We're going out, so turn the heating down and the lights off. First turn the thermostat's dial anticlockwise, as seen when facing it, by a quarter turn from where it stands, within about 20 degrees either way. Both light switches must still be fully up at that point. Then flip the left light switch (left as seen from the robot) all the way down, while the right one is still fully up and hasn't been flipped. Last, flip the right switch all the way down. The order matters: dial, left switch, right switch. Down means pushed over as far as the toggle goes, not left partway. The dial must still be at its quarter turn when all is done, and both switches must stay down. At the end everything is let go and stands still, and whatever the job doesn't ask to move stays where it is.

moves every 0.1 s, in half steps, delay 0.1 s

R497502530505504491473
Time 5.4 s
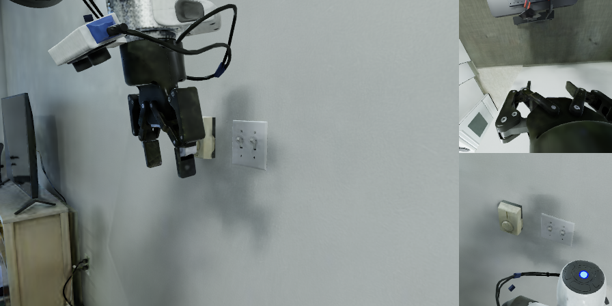C507 R480520353511599507438501579088e391456259

R491504560512510483473
R488506578516512476475
R485508586515514471485
R485508586514514469494
R489506580514514469500
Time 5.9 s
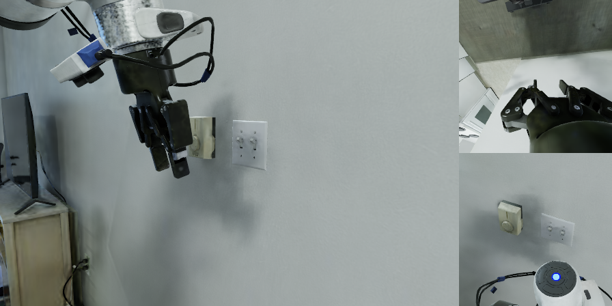C507 R479521365523596514443501582061e390456260

R490506583514514469500
R494506586515514467500
R497506583514512469500
R498506585515510467500
R501506589515510467500
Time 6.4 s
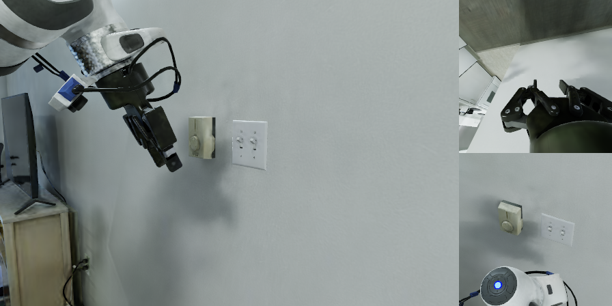C507 R475522382543588521449504586062e389457264

R502506587515508467500
R501506590515506467500
R500504594515504467500
R503502591514502469500
R503498597515500467500
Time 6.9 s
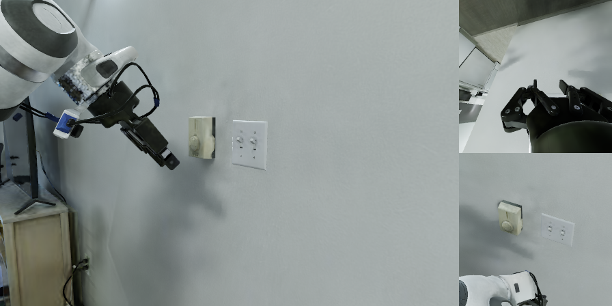C507 R473524396560576525454507588062e390457270

R503496604515496465500
R503496597516496469500
R501498603516492469500
R502496606517490467500
R505494590513492473500
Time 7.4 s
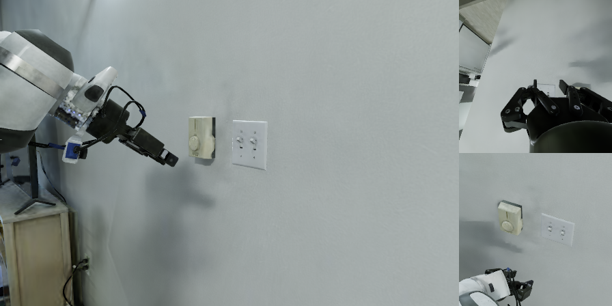C507 R470525414575556535452510587062e397457280

R504496594515490471500
R502494599517488467500
R501494582515490473500
R498498587515486471500
R496496587515482471500
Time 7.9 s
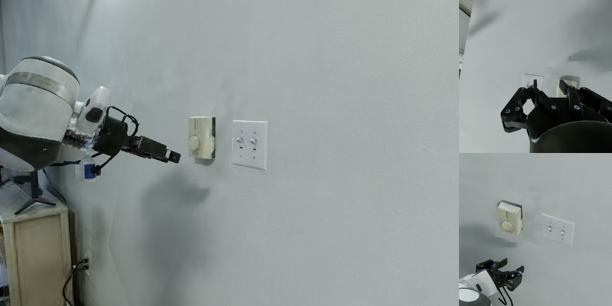C507 R469525428581537546447513584062e407460289

R497494575514486475500
R497496568515486478500
R497494564515486478500
R498492560513486479500
R498494552512488483500
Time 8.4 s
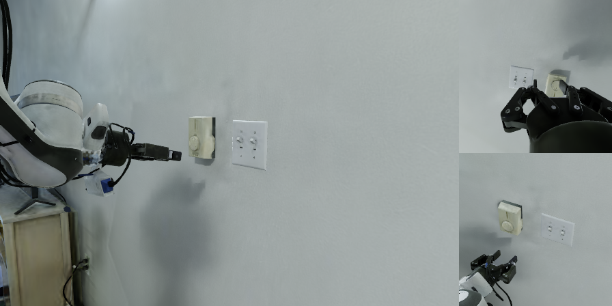C507 R468525439580521556441515579062e413463295

R501494544512490483500
R502492539511490485500
R502492534511490485500
R502492532511492487500
R500492532511492487500
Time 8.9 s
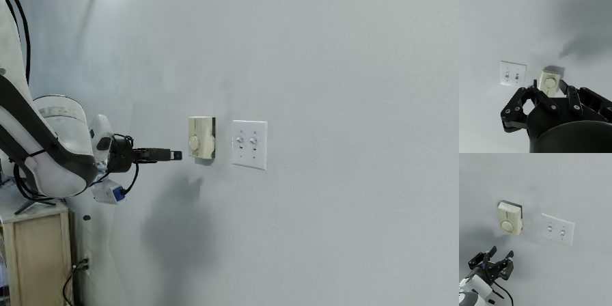C507 R467526445577509564436516575062e417465299

R500492532511492487500
R502492526507494490500
R504492520506496494500
R503492516504498495500
R505490512
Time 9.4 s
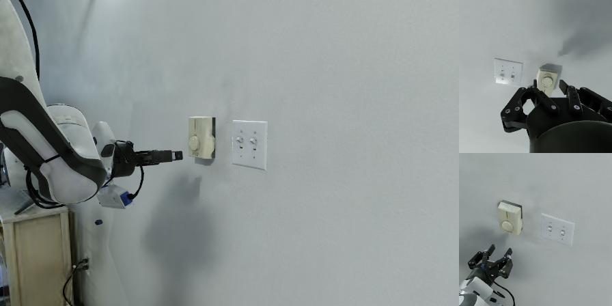C507 R466526448574503567433517573062e419467301

R503490511
R503490509
R503492509
R502496507
R503500505
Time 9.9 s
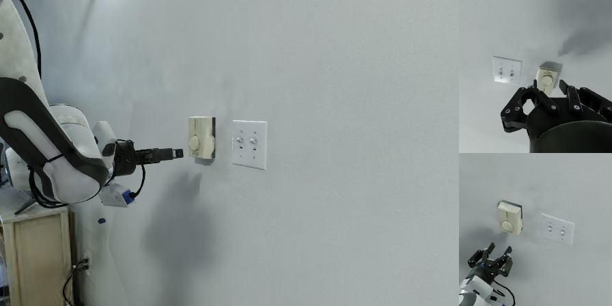C507 R466525449574500568433517573062e419467302

hold
hold
hold
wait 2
R510488516
R521476534
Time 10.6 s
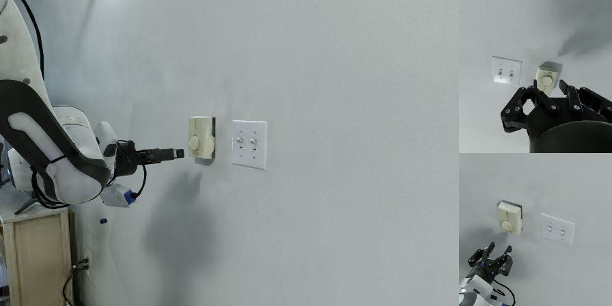C507 R467525450574500567434517573062e420468302

R530472550
R534474557
R532486556
R528492551495498503500
R524500543493496502500
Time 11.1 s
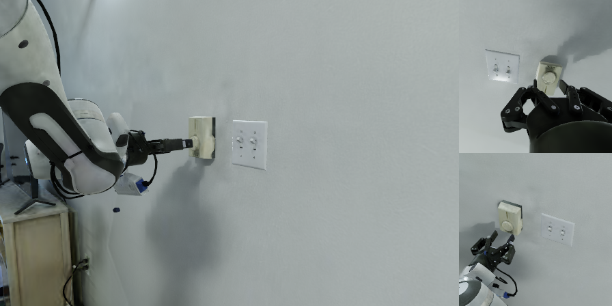C507 R472519456575498566435516574062e423470306

R520502538494496500500
R516504530494496500500
R511504525494496500500
R504504520494496500500
R500502515496496501500
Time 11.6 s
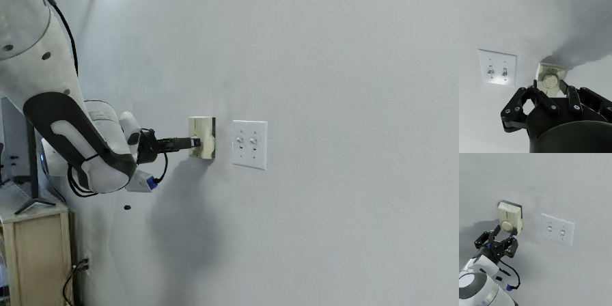C507 R476519461575498566435516574062e426474309

R498502512496496501500
R497500510496496501500
R497500510494496500500
R496500507494496500500
R498500506496498501493
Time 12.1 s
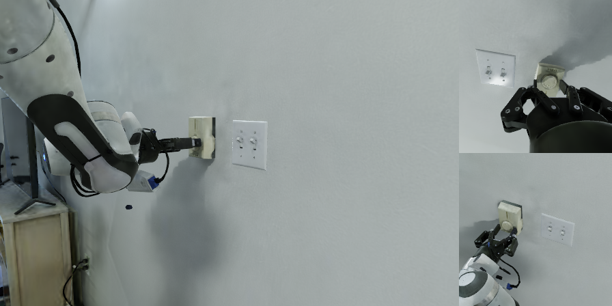C507 R476519462575499567434516574062e427474310

R499502504497498501493
R499502502497500501489
hold
R500502500500500500491
R500502500500500500495
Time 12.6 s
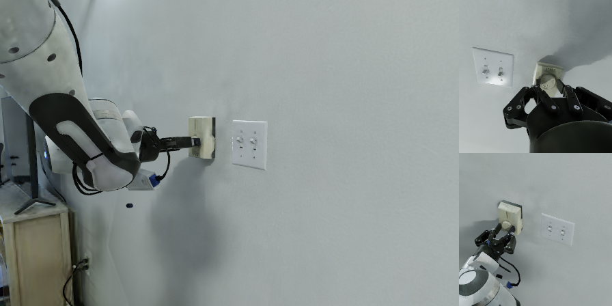C507 R476519463574500568433517573049e427475310

R498502499500500500491
R498500499500500500495
R498500499500500500488
R500498500500502500492
R500498500500502500480
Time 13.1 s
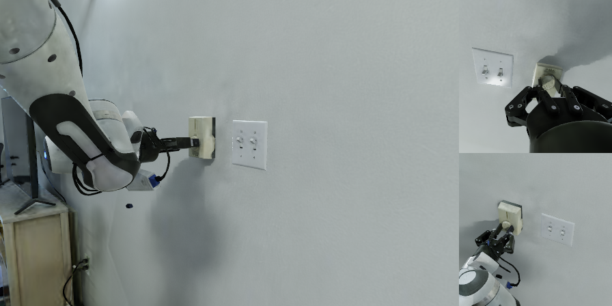C507 R476519463573500568433517572040e427475310

R500498500500502500480
R500498500487502488477
R500498500474502475477
R500498500450502453473
R500498500430502436473
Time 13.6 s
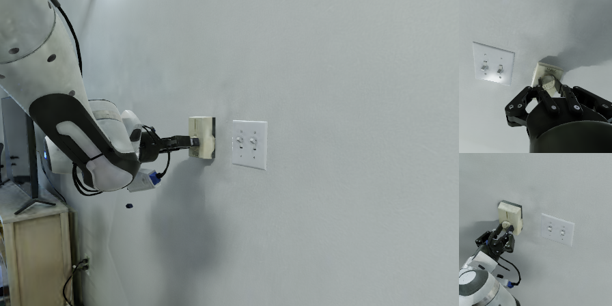C507 R476519463574500568434525571040e427475310

R500498500410500419470
R500498500399500409490
R500498500392500403490
R501498498389500400490
R501498498401500410490
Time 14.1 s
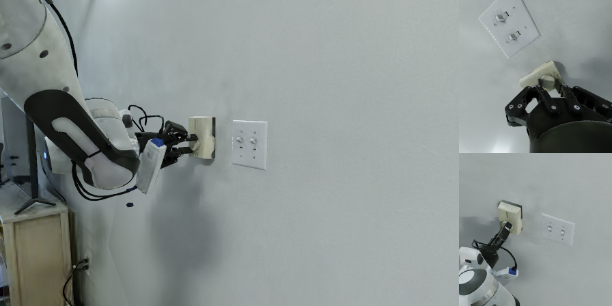C507 R476519463574500567470589534040e423474311

R501498498413500422490
R501498498438500445490
R501498498457500463490
R497498497475500479514
R495498494488500490510
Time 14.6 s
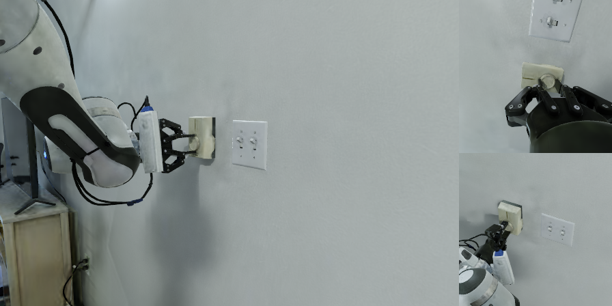C507 R476519463574500567511599488040e421474311

R492498487495500496522
R488498477498500499517
R507496452501502511510
R526496424502502520500
R528492425503502518500
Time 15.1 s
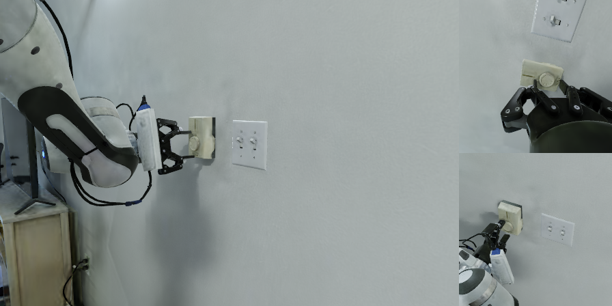C507 R475520463573500568514598485062e421473311

R544488413504502520500
R552488409505504523500
R562492404507504525500
R546494420507504519500
R549496423506504521500
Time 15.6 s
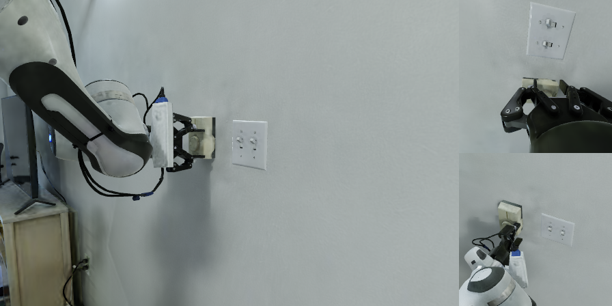C507 R485518453573509567501599485062e420468304

R555498427505504523500
R560498429505504525500
R548498440504504520500
R544496453506504514500
R537498468506502508500
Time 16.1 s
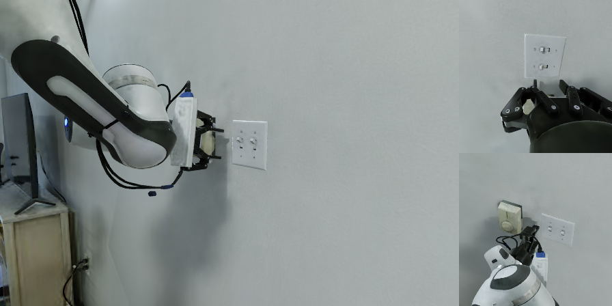C507 R495518444572516567491599486062e421466299

R537500476505502506500
R536498480505502504500
R530498486
R525500495
R520504504
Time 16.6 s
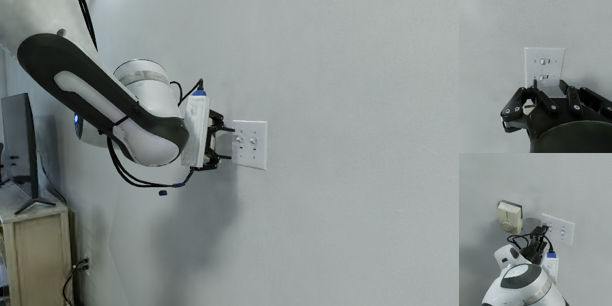C507 R502517441573518566488598487062e422466298

R518508508
R517508507
R517510507
R518508510
R517508507
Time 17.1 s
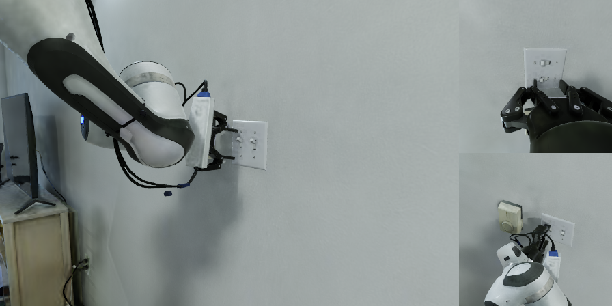C507 R504518442573517566488598487062e424467299

R515506507
R511506504
R510504501
R509504499
R507502498
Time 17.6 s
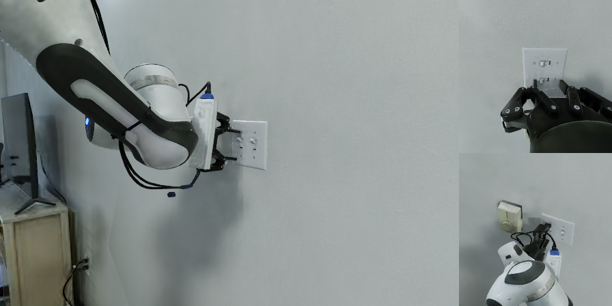C507 R505518443573517566488598488062e425468300

R507502498
R505502497
R505502497
hold
hold
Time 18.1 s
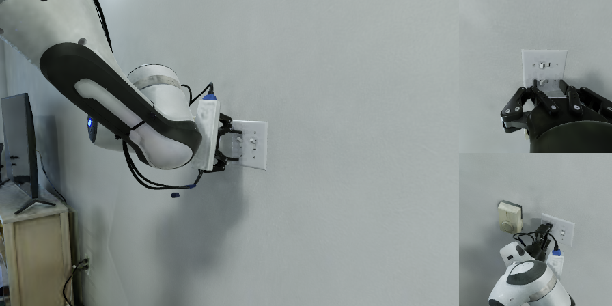C507 R506519443573517566488599488062e426468300

R497500503
R497500503
hold
hold
hold
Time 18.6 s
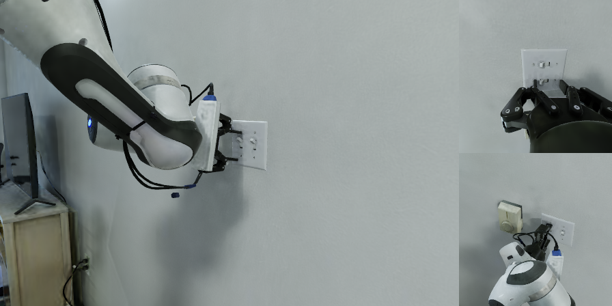C507 R506519443573517566487598489062e426468300

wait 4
R500504500
R502508501
R502512501
R502516501
R502516501
R500516500
R499516497
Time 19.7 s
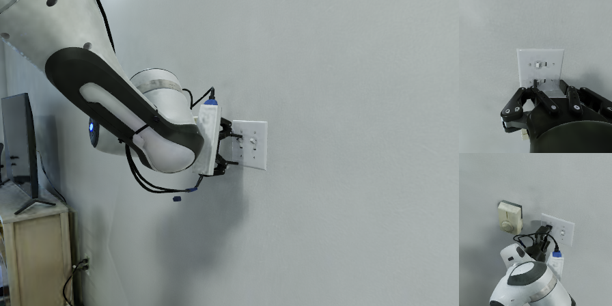C507 R506521443572518567487598488062e427469301

R497522495
R497528495
R496534492
R494538492
R495540490
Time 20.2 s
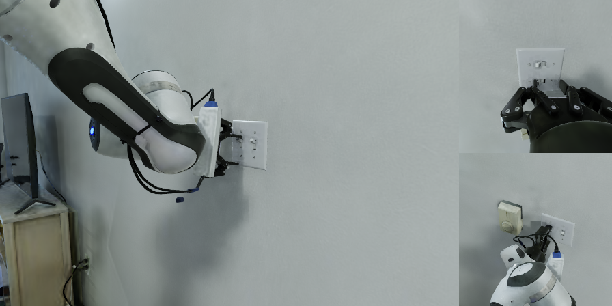C507 R506521444572516567488599489062e427469301

R495536490
R497530491
R497522491
R497512489
R496494486
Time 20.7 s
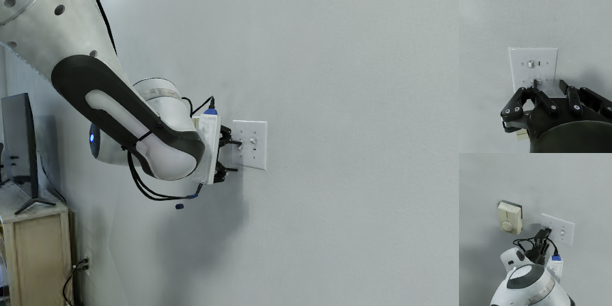C507 R506525444572517567487598488062e427470302

R495476484
R498458472
R504442459
R514448448
R518462443
R520478443
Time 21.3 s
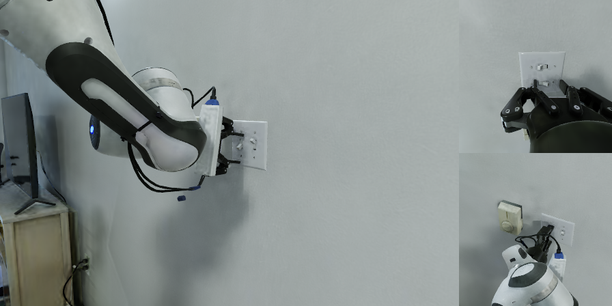C507 R508519441573516567488599490062e426468300

R514490450
R510496461
R506498466
R507500471
R504498474
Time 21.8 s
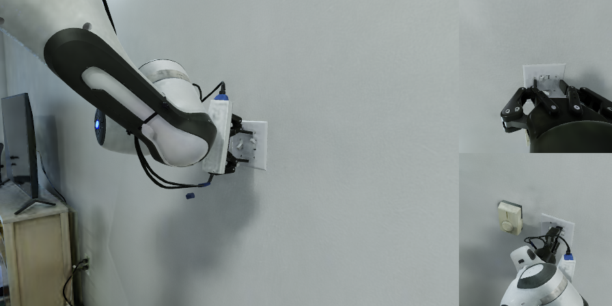C507 R512518436573516566488599489062e426467297

R502498482
R502498488
R501498492
R502500492
R502500494
R500500494
R500500494
R500500494
R500500494
R499498496
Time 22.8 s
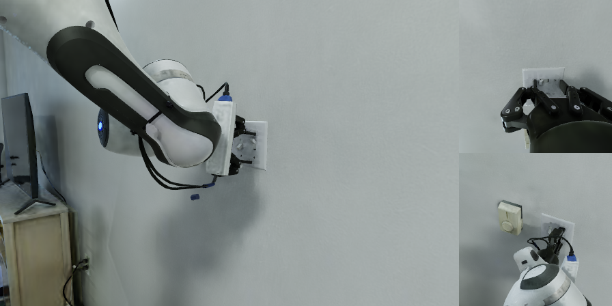C507 R514519435573517566488599489062e427467297

R497496497
R496494499
R496494501
R496492501
R496492499
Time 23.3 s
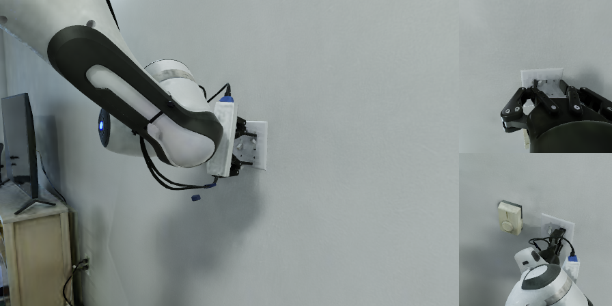C507 R514520435573518566487598488062e427467297

R498494499
hold
hold
hold
hold
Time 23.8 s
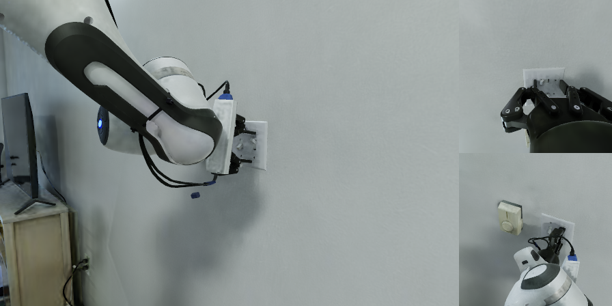C507 R514518435573517566487599489062e426467297

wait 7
R500508500
R500514500
R500518500
R501520503
R503520503
R503520503
R503522503
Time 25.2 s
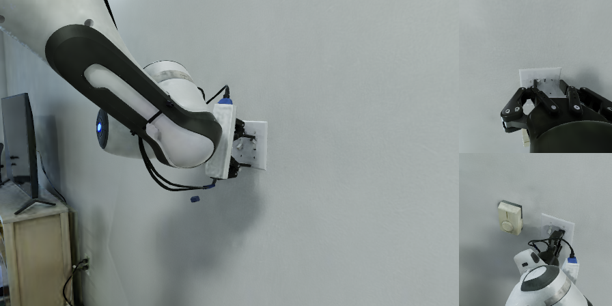C507 R513521434572518567486598488062e426467297

R501528503
R500532500
R500538500
R500540500
R502540501
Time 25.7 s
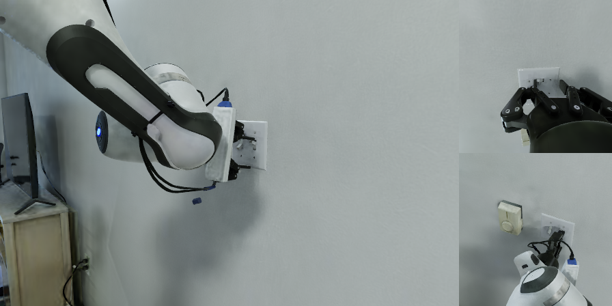C507 R513522434572517567487598489062e426467297

R504530501
R505520504
R505508506
R505504506
R498498499
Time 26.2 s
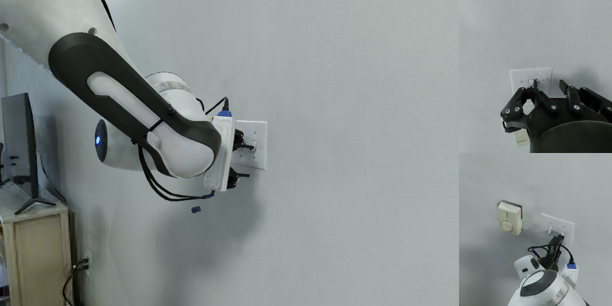C507 R512526433572519567486598488062e426467297

R492494493
R475486479
R462482467
R458476461
R459472458
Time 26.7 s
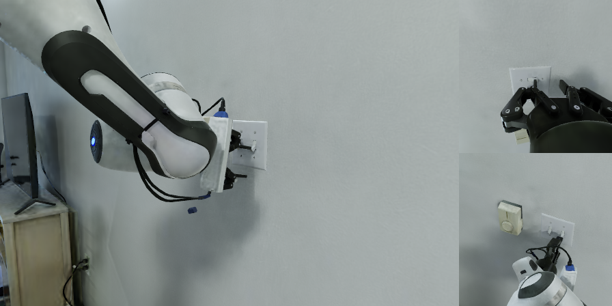C507 R511527433572519567486598488062e426467297

R463472457
R468474461
R473478466
R478482470
R479484472
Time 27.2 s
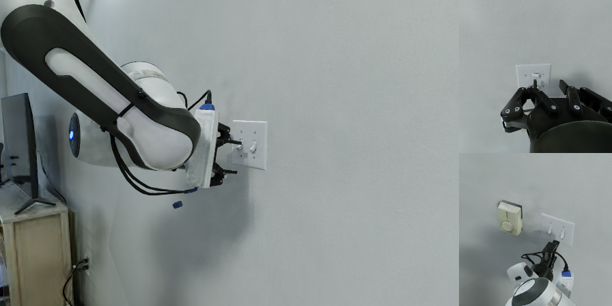C507 R505523427572518567486598488062e419463292

R481486475
R480484477
R483486480
R488488484
R492490485
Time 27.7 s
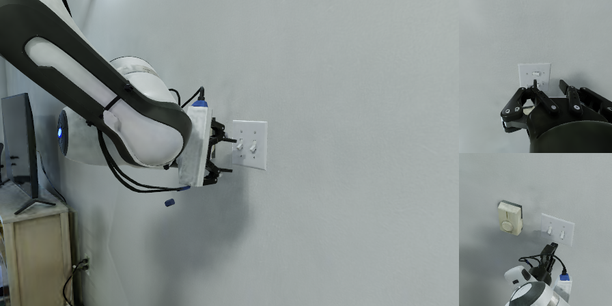C507 R502522425572518567487598488062e417461289

R495492488
R497492491
R496492492
R498494493
R499496496
